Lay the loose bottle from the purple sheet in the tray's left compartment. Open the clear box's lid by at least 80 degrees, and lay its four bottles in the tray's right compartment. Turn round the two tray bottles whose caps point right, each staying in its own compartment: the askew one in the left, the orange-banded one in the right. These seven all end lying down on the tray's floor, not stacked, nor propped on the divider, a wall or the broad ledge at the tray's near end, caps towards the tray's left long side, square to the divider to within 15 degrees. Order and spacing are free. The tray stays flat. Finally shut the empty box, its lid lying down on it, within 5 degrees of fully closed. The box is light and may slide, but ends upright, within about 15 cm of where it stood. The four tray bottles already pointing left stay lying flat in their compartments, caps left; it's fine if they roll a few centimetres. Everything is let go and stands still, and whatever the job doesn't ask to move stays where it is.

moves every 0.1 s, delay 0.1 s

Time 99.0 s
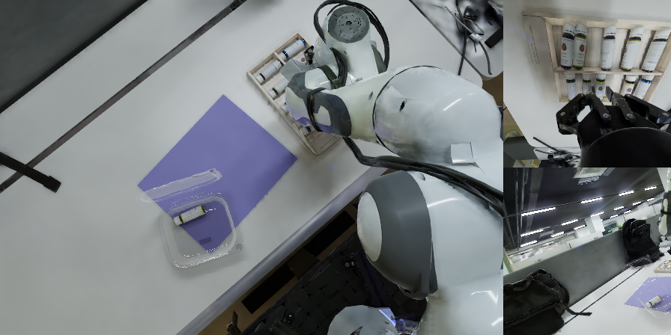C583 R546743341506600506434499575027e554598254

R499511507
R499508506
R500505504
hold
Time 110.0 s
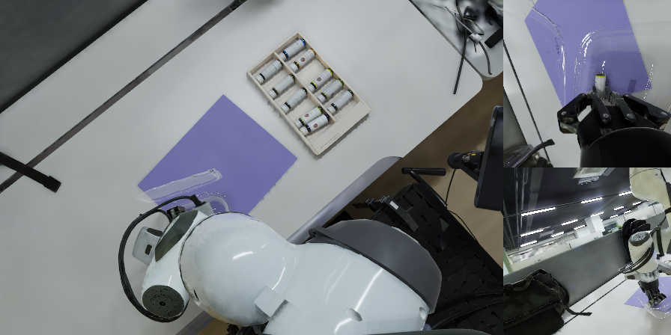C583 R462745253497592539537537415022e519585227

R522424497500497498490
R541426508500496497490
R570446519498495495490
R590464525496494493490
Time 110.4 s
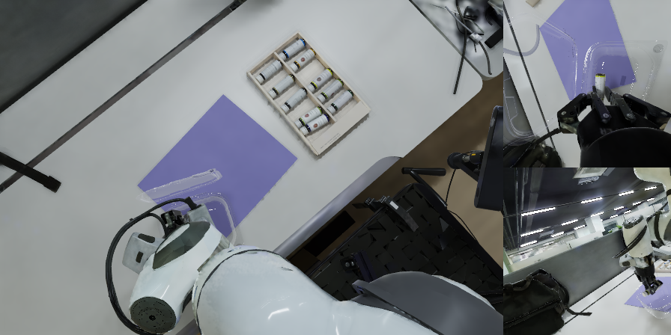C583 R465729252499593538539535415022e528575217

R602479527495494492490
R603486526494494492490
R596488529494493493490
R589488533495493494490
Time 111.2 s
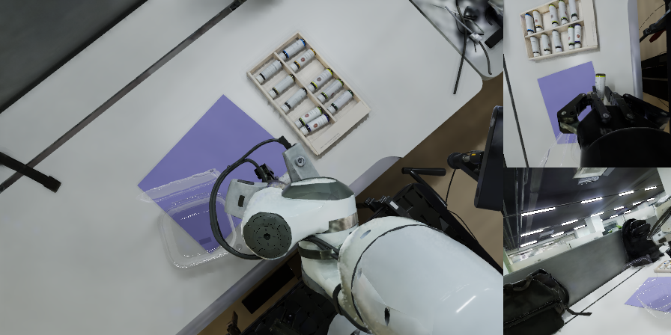C583 R519723278512595529554518418022e548568216

R525511596495493495490
R525517599495494494490
R526520600495494493490
R526520600495495493490
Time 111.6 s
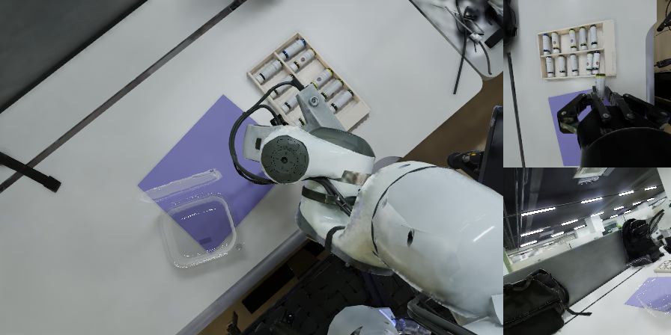C583 R527724302516595527559513420022e551573226

R525518600495495494490
R523516601495495494490
R521517595495495495490e506549551
R520520590496495496490e505552548
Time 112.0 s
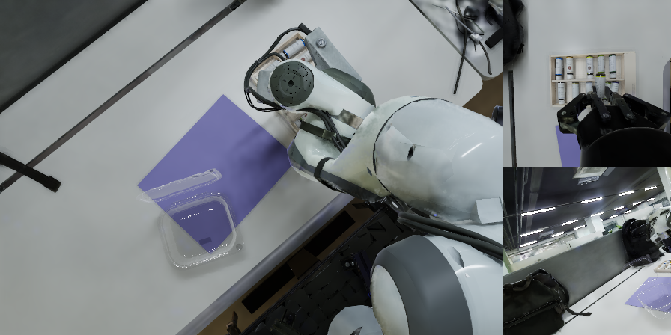C583 R537729330523594524563505422022e553584242

R512523566496496497490
R508525545497497499490
R503517525497498500490
R502508514
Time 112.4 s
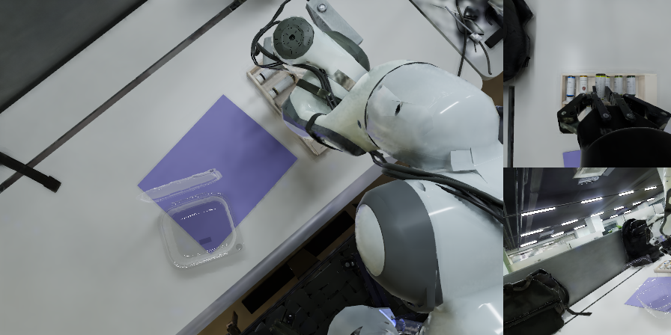C583 R541736348526594523565501424022e553596253

R502498509
R502493507
R502491505
R502492504
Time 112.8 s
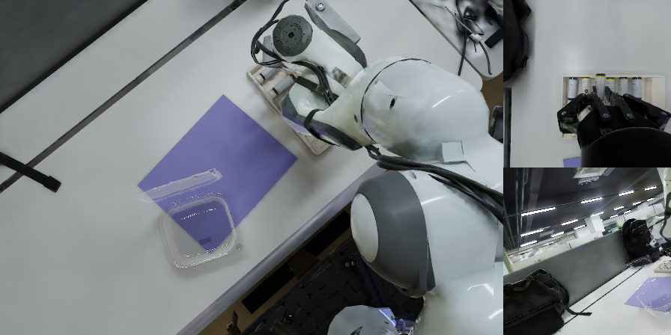C583 R541739350526594523565500424022e553599255

R502493503
R501495501
R501497499
R501498498
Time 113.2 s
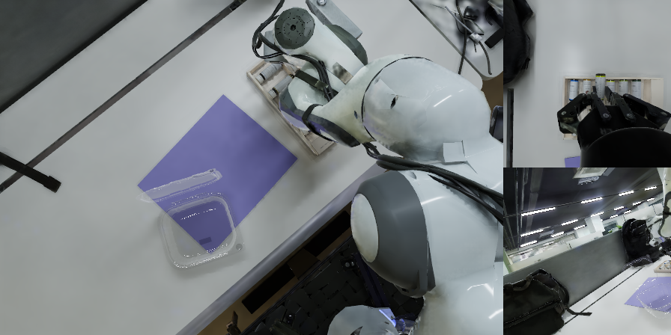C583 R541737352526594522566500425022e553599255

R500498498
R500498498
R499498498
R500498498
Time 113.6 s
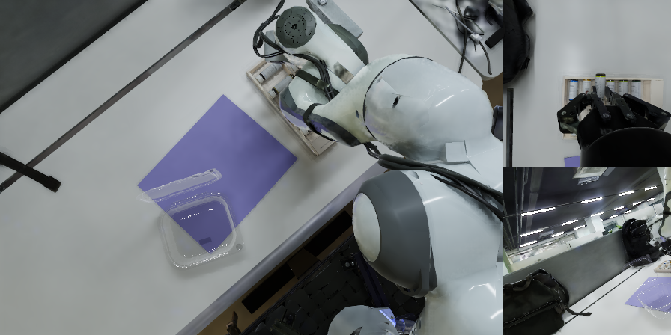C583 R541737352526594522566500425022e553599255

R500498498
R500499498
R500500498
R500500497
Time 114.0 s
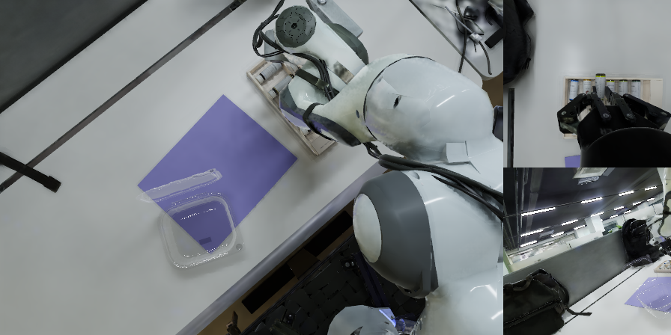C583 R541737352526594522566500425022e553599255

R500500497
R500500498
hold
hold
hold
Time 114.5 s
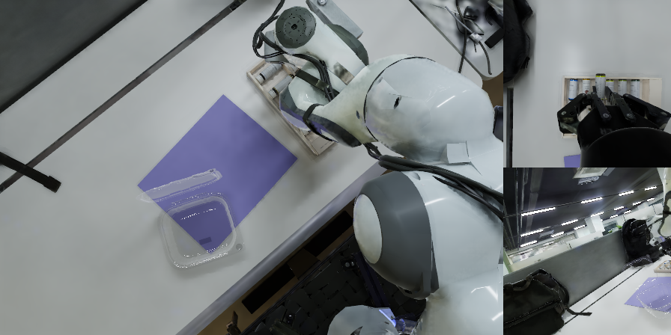C583 R541737351526594522566499425022e553599255

hold
R500503500501500499490
R499506499502501498490
R497513498505501496490
R496518498507501493490
R494519499508500493490
R492519500507499495490
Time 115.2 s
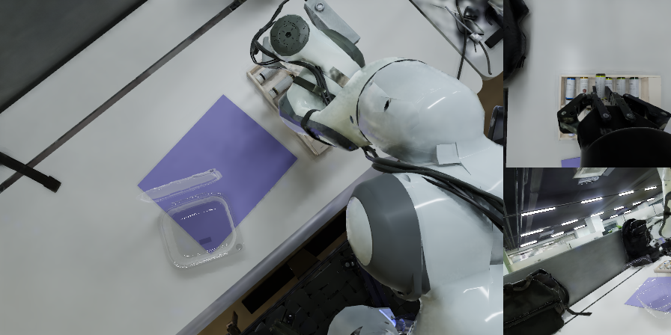C583 R541739348530592523565498424022e550599254

R491516502505499498490
R493514503503499501490
R495515505499499505490
R495518505496499509490
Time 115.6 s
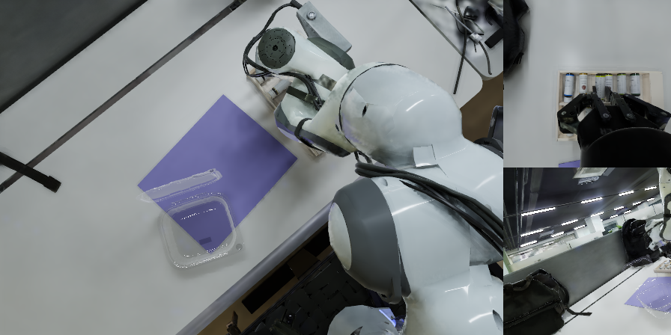C583 R539740347532592524565498424022e548599254

R497520507493499512490
R499521510492499513490
R500521512493499511490
R499519514495499509490
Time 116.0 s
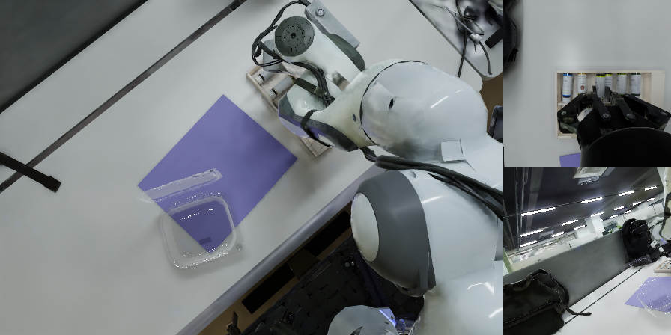C583 R540742346523596517565498424022e554600255

R498517513497500506514
R496514512498500503505
R495512510499500501505
R495511510
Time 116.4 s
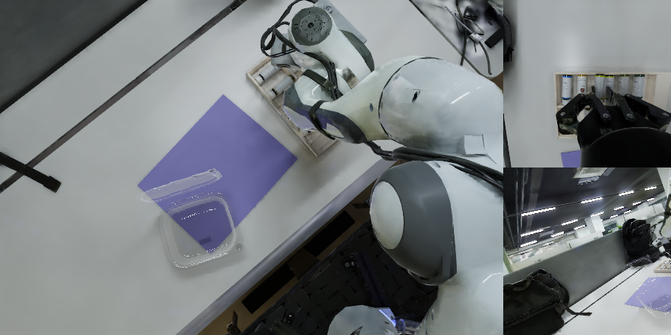C583 R541743347517598514565500424027e559602257

R496512509
R498512509
R498511508
R499509507
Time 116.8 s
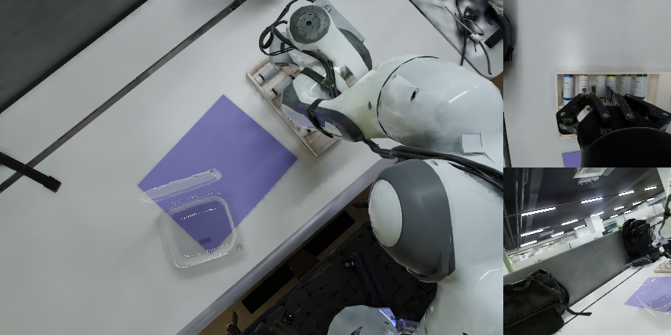C583 R540744348517598514565499424027e559603258

R498506504
R499502502
R499498501
R500496500
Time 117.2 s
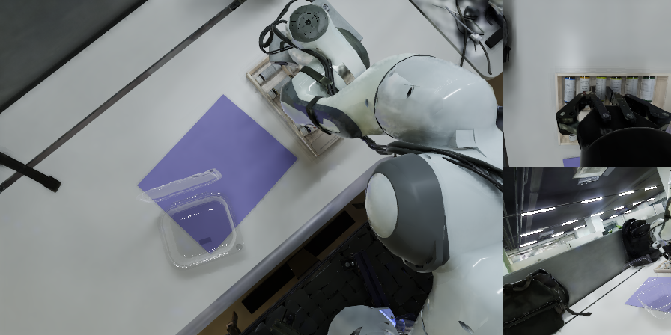C583 R540747350517598514565499424027e559606259

R500496499
R501496498
R501497497
R501497497
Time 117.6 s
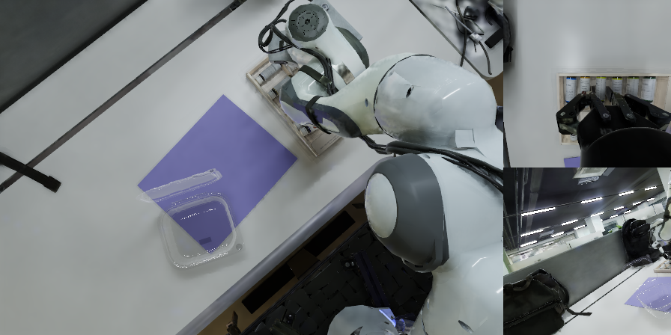C583 R540747350516598514565500424027e559606259

R501497497
R501497497
R502497498
R502497498
R502497498
R502498497
R501499497
R501500497
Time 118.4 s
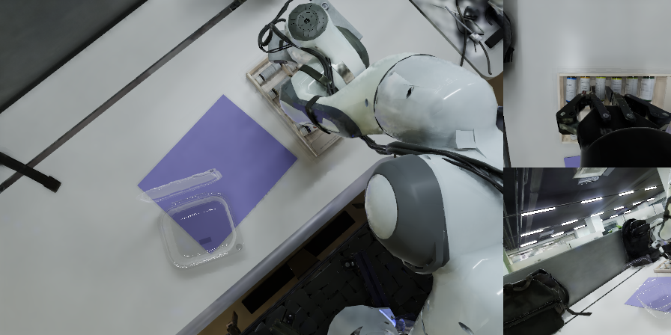C583 R540746350517598514565500424027e559606259

hold
hold
hold
hold
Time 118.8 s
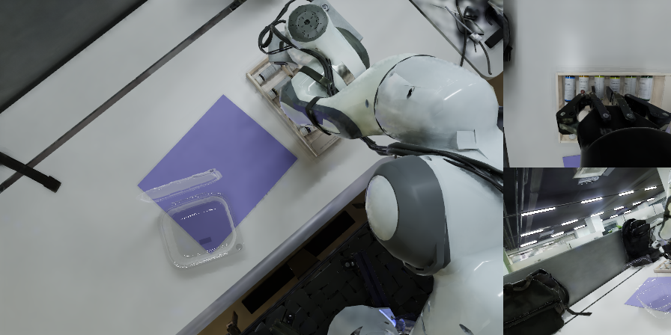C583 R540746349517598513565499424027e559605259

hold
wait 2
R499494500
R499489499
R494472493500507501500
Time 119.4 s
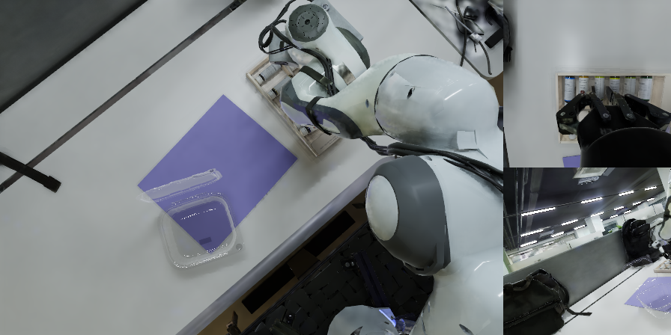C583 R540746349517598514565499424027e558604258

R488458487500515501500
R474443474499532502473
R461433462498546502473
R452428454498556502474
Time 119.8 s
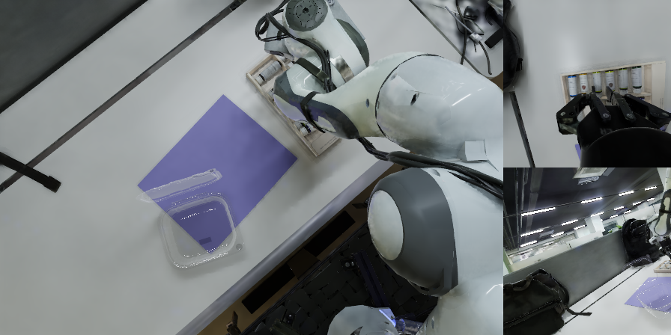C583 R536735347517598510549501413018e556598254

R449427450499561502489
R451430450500564503500
R454434451501565504500
R463445448502566505500
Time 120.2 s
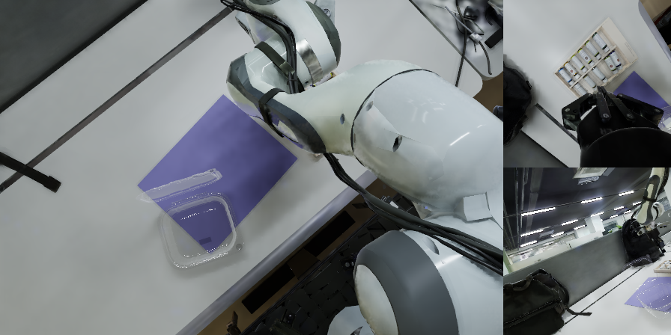C583 R519713332516599498488500401000e549584242

R470455445503568505500
R478466439505569505500
R484473435506570505500
R482476435508570503500
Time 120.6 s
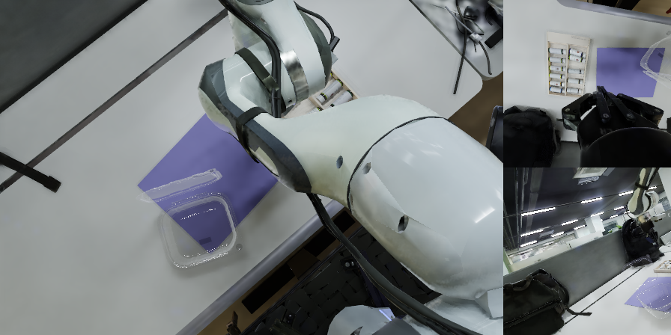C583 R508699316506599491425499433000e547574227

R480477436510570502500
R468480448509565500500
R469485465507549500500
R459487474506547500500
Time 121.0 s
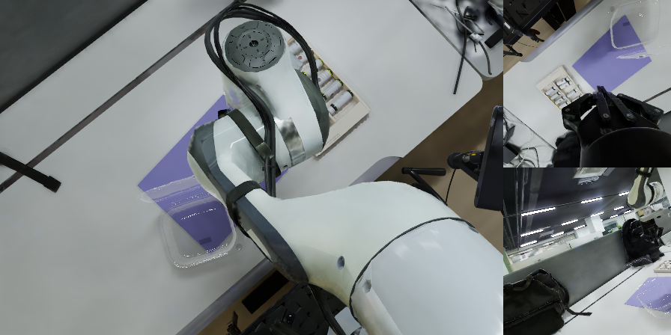C583 R501693297502600496400502497000e548566210

R465492487504536501500
R453494490503541501500
R458495494502534502500
R446494493502540502500
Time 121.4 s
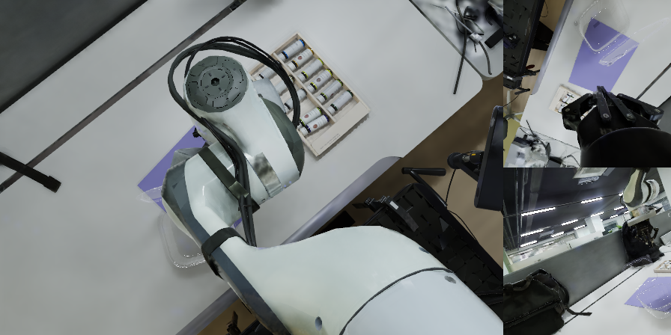C583 R490691288502600498408502538000e547565204

R451494497502533502500
R441494496502539501500
R450496499501532501500
R442497497500538500500
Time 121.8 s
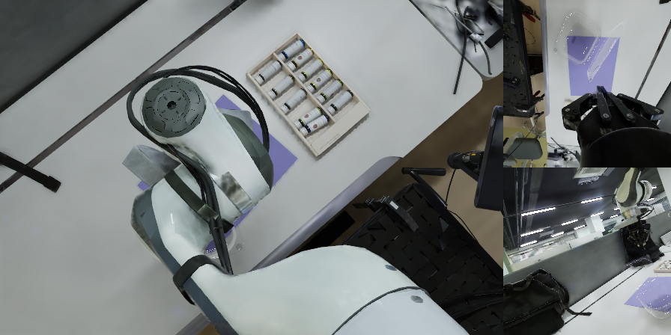C583 R478689283500600500428500570000e545565203

R452500501500531500500
R454501502500529499500
R457501503500527498500
R469502507500519498500
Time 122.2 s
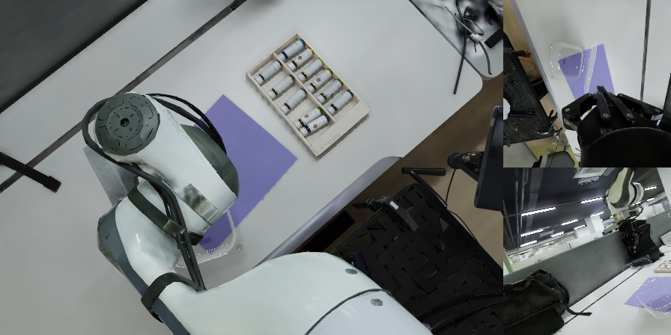C583 R465687279499600500456500590000e542566205

R478502510500510498500
R486502513500504498500
R491502514
R492502514
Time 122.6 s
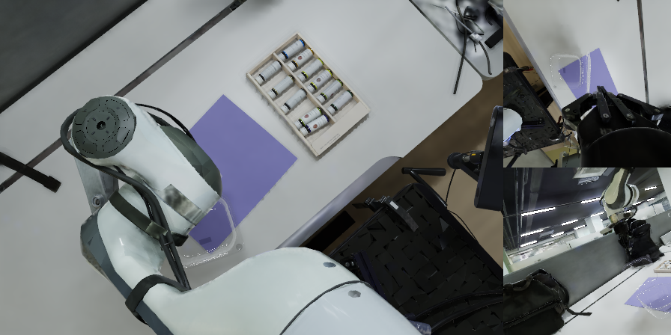C583 R460687277499600499467501594000e540567207

R492502514
R492502512
R493501509
R495500505
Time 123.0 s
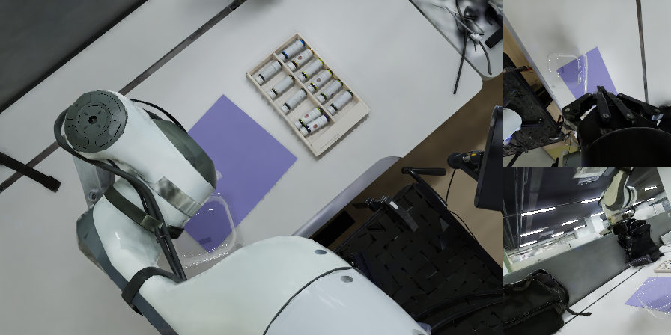C583 R459688280501600499467501595000e539568209

R498499502
R500498500
R501497498
R502498498
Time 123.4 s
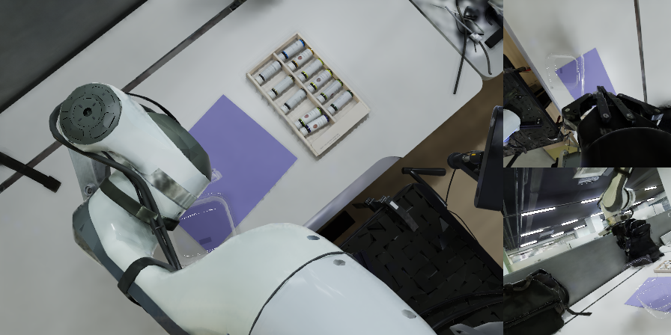C583 R458688281500600499467501595000e538569211

R502498498
R503498499
R503498499
R503498499
R503498499
R503498499
R503504499
R503511499
R502525498
R501538499
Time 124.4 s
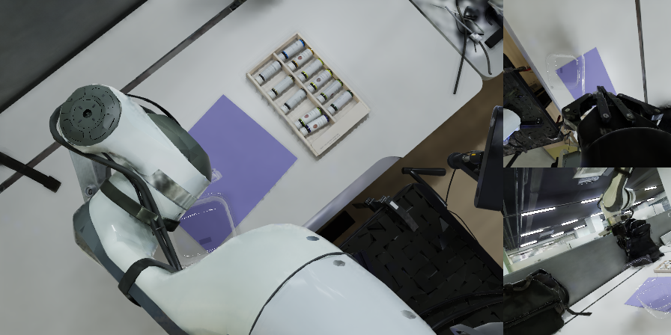C583 R458689281501600499467501594000e538569211

R499541496
R498541494
R499528486
R501515479
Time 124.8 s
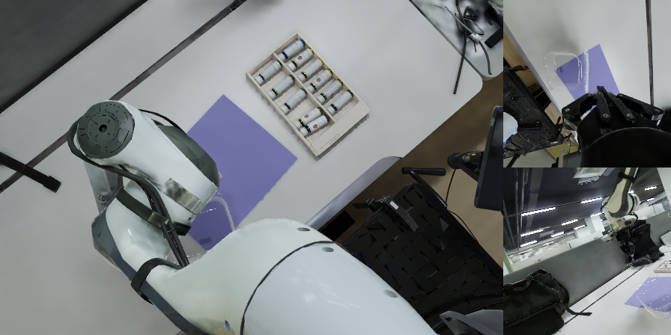C583 R461698279502600499467502594000e537569213

R502505472
R504498467
R508496461502501503500
R511496456502501503500
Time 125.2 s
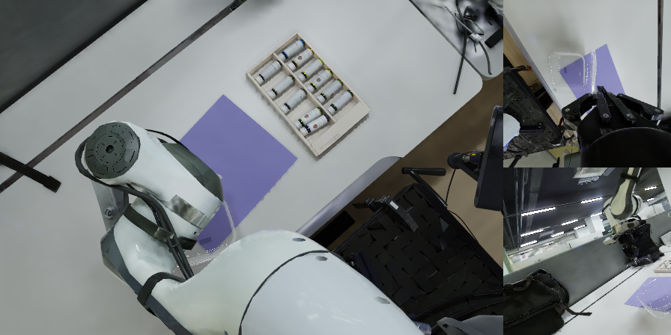C583 R462701272503600499466502594000e537569211

R513500452501502504500
R514504451501502504500
R514510453501502504500
R514514454501502504500
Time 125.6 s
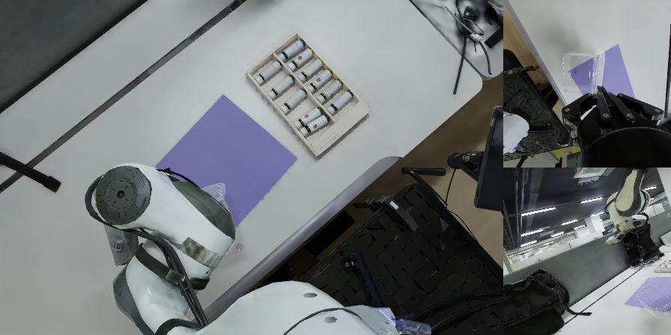C583 R466702259503600499466502594000e540566203

R512518457500502504500
R510521460500502504500
R507518469501502503500
R503515476501502503500
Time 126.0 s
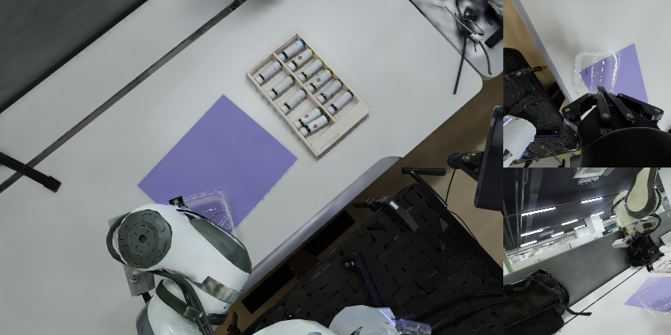C583 R471708247503600499466502594000e541565197

R500507486501501504500
R497502493501501504500
R495499497501501504500
R494497498500501503500
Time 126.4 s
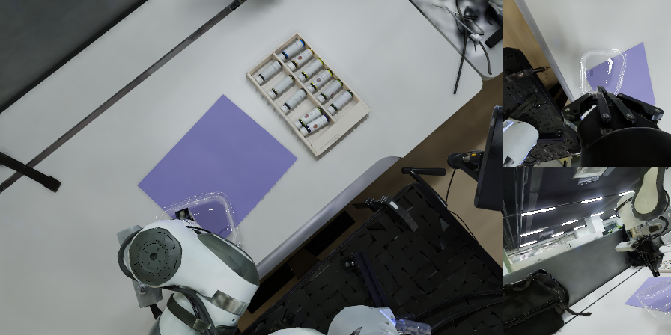C583 R473712242503600500467501594000e541564197

R494497498500501503500
R494497498500501503500
R495497498500501503500
R497498498
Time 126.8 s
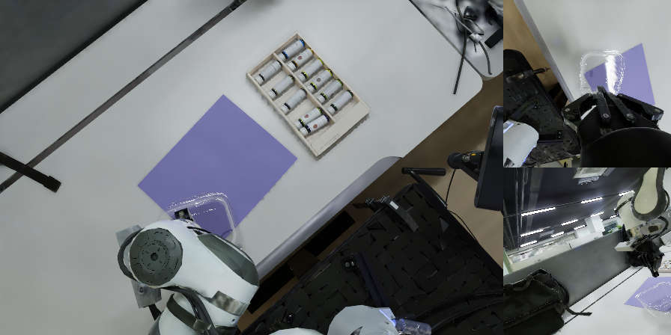C583 R472711242502600500467501595000e541564197

hold
R502499500
R502500501
R502500501
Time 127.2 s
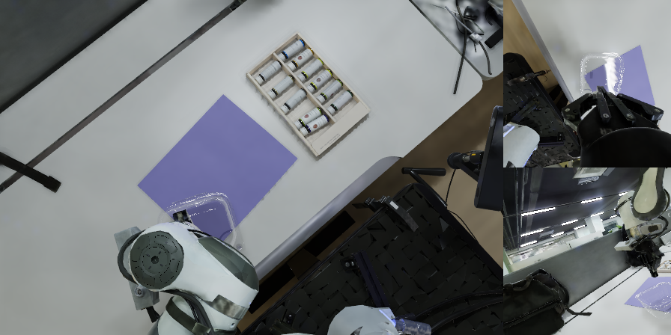C583 R471711242500600500468500595000e541564196

hold
hold
R500495500500500500540
R499490500500500500540
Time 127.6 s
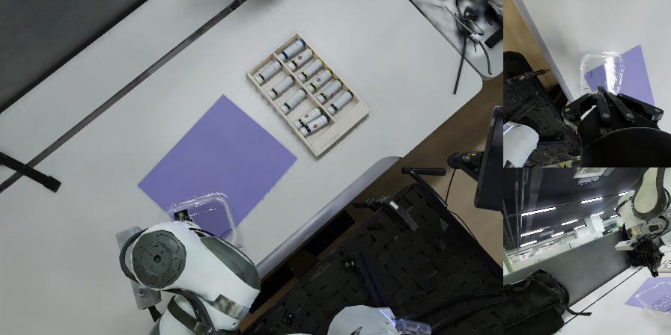C583 R472711242500600500468500595000e542564195

R500478500500500500540
R501468500500500499540
R503459499500500498540
R502454499500500498540
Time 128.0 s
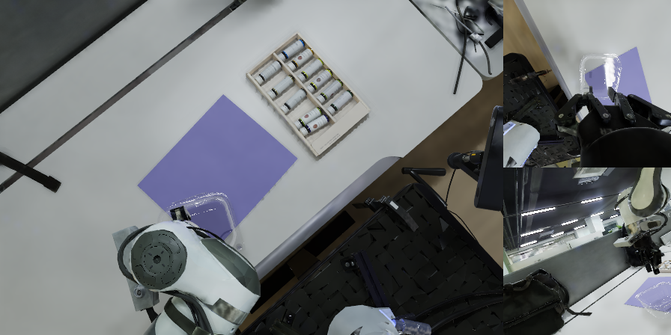C583 R471706242499600500468500595043e544563191

R501460499500500498532
R501468499500500499520
R501482499499500498507
R501492500
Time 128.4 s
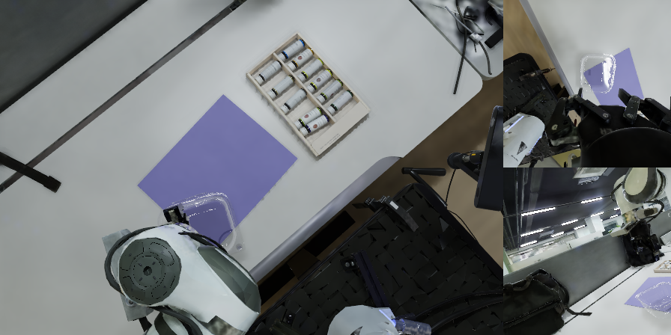C583 R471695242499600502468498595081e550562182

R500498500498500498500
R500500500497500498500
R500500500497500498500
R499500500497500498500
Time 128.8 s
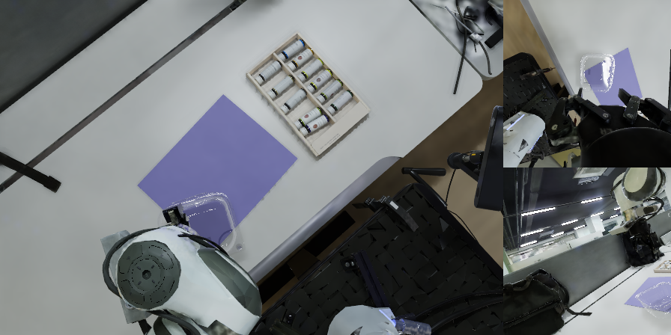C583 R472693242499600502467498595081e551562180

R498500500
R497500501
R497501501
R498503501
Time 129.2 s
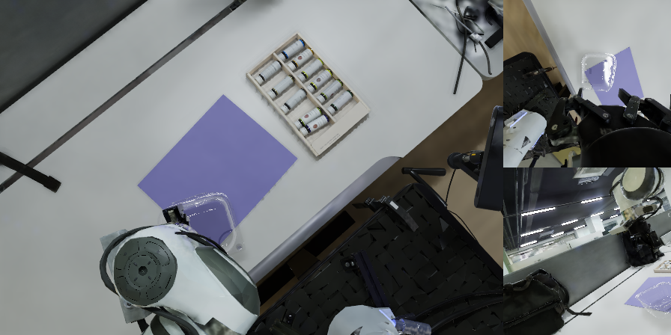C583 R472693242500600500467500595081e551562181

R498504501
R499504501
R499503501
R499502502
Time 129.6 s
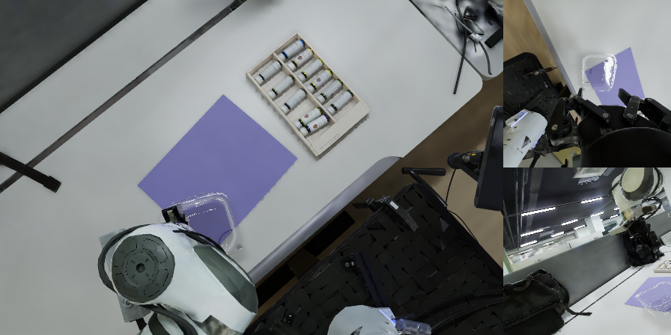C583 R472693242501600499467501595081e551562181

hold
hold
hold
hold
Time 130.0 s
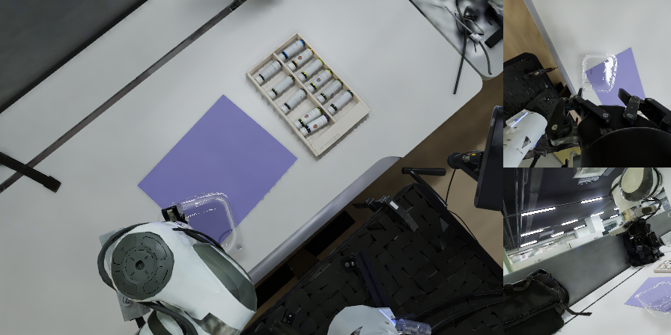C583 R471694242501600499467501595081e550562182

done
